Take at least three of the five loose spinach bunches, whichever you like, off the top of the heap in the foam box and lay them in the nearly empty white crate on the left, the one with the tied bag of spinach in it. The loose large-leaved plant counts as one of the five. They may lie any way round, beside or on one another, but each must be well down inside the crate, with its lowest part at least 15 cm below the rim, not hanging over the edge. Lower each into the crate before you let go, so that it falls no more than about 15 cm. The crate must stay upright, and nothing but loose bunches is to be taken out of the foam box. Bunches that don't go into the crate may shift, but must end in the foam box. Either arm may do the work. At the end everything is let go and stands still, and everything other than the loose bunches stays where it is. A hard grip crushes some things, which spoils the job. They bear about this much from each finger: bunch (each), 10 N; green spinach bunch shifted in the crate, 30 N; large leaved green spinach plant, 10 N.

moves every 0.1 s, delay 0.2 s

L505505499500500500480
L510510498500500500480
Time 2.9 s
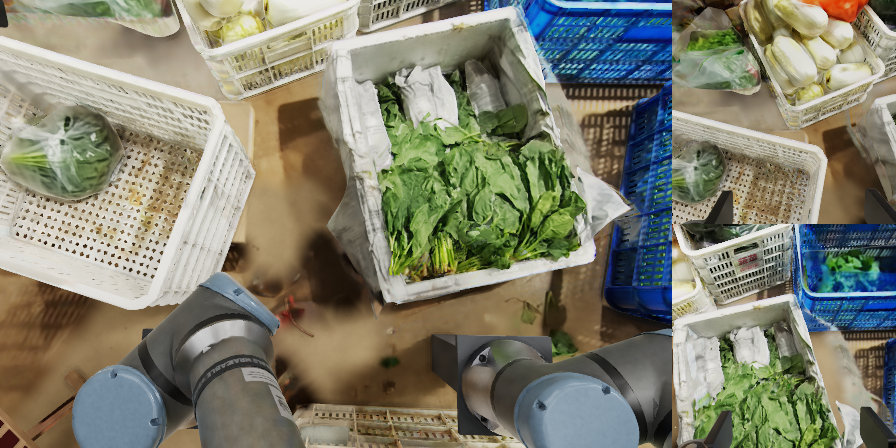C581 R586581309502588547600499497088 L419576310499587550600504497087

L522522496500500500480
L532532494
L547547491498500500494
L559559488497500500500
L569569485494499500500
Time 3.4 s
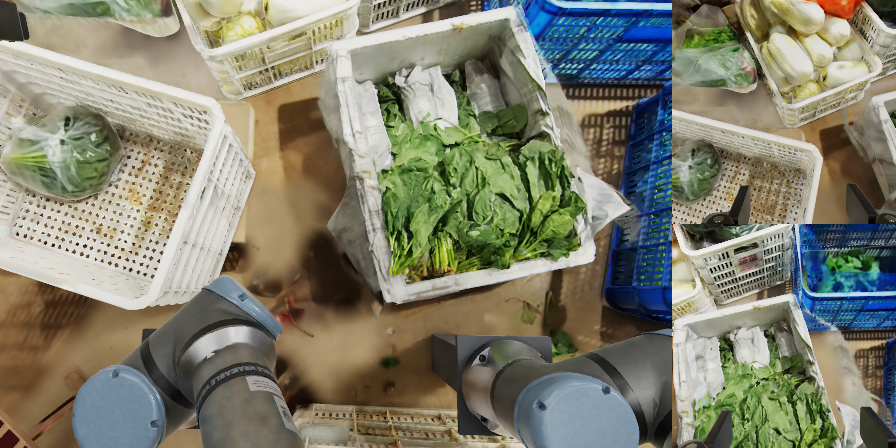C581 R586581309502588547600499497088 L425582309499587550600503497067

L576576483492499500500
L580581482488498500500
L582583481486498499500
L583585481483498499500
L584585480482498499500
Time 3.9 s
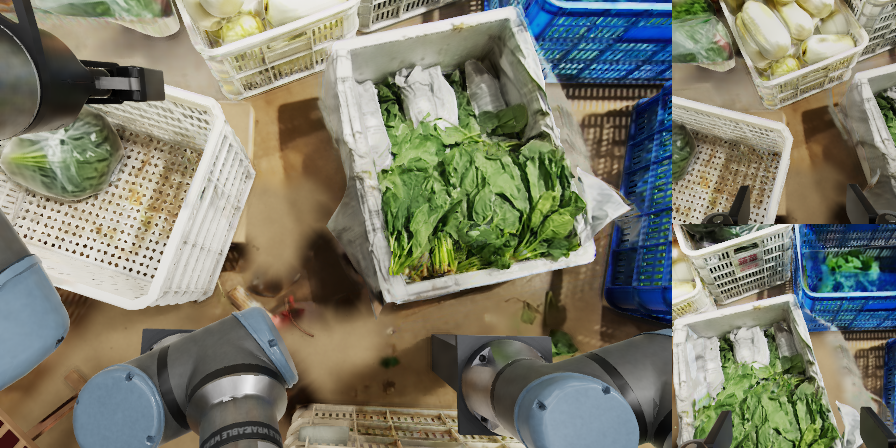C581 R586581309502588547600499497088 L444601305499590543600503497068

L585585480481498499500
L585586480480498500500
L585586480480498500500
L585586479480498500500
L585586479482498500500
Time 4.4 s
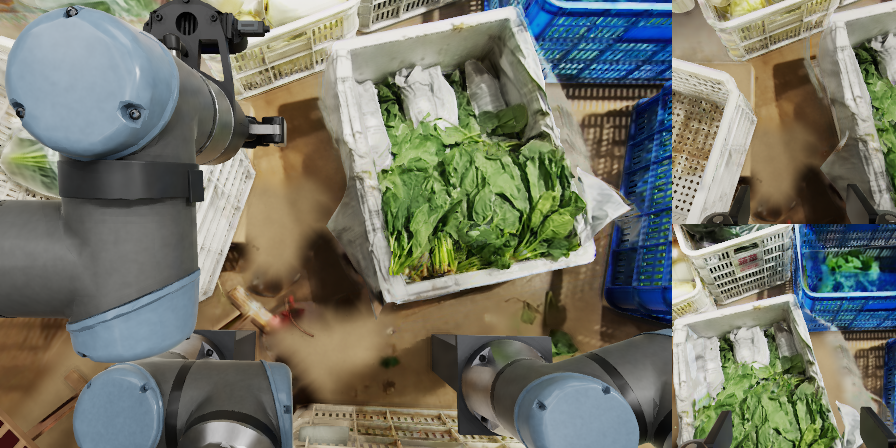C581 R586581309502588547600499497088 L469627300500597525600500499068

L584586479483498500500
L584586480486498500500
L585586480488498499500
L583583482491499499500
L581581482494499499500
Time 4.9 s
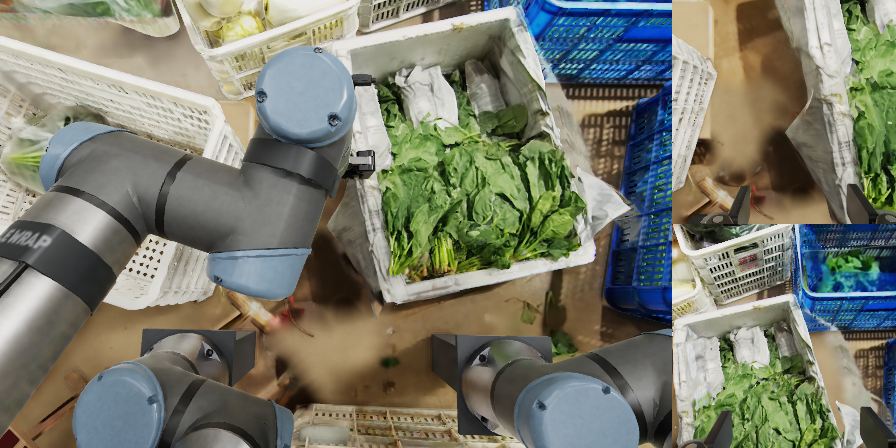C581 R586581309502588547600499497088 L497655294500600505600500501068

L575574484496499500500
L569568485
L559558487
L550550489
L539539492
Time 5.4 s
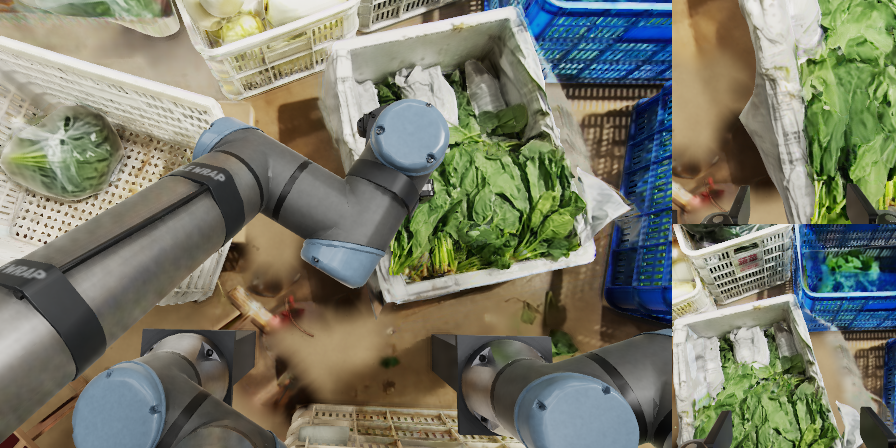C581 R586581309502588547600499497088 L518676289500600500600500502068

L530529494
L520519496
L512511498
L507506499
L504503500
